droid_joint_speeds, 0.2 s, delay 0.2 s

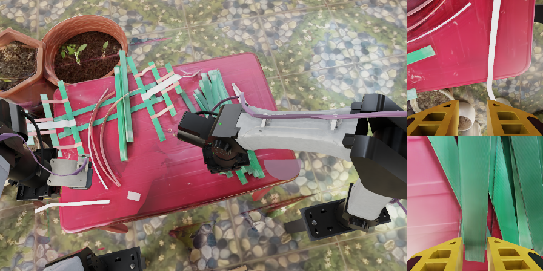R joints 55 108 72 -55 0 59, 186 -41 29, -1 -3 -100, -6 -100 3, 16. L joints 8 76 58 -73 0 107, 203 340 111, -2 0 -100, -99 16 2, 18. Camera 3 54 743, 36 -8 -93, -22 -98 0

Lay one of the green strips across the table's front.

[0.33, -0.22, -0.07, -0.14, -0.01, 0.10, 1.00, 0.00, 0.00, 0.00, 0.00, 0.00, 0.00, 0.79]
